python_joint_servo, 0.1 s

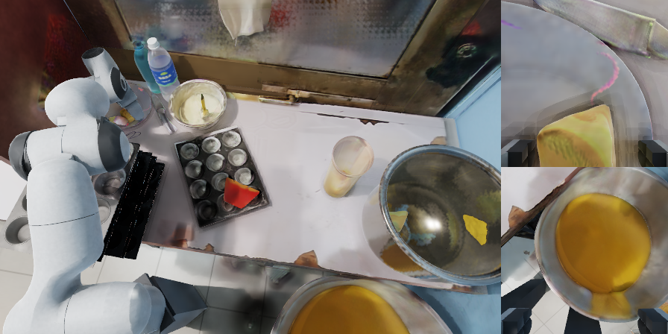R joints 0 -38 1 -159 0 121 45, 330 -216 316, 0 -2 -100, 1 -100 2, 78. L joints 59 61 8 -71 -13 125 110, 318 870 24, 1 -12 -99, 10 -99 12, 78. Camera 274 45 966, 26 33 -91, 79 -62 0
right.servo_j([-0.001, -0.665, 0.019, -2.771, -0.005, 2.106, 0.789])
right.gripper.move(0.078)
left.servo_j([1.030, 1.063, 0.139, -1.234, -0.223, 2.182, 1.926])
left.gripper.move(0.078)

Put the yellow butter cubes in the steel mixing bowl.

left.servo_j([1.030, 1.061, 0.141, -1.235, -0.223, 2.172, 1.918])
left.gripper.move(0.072)
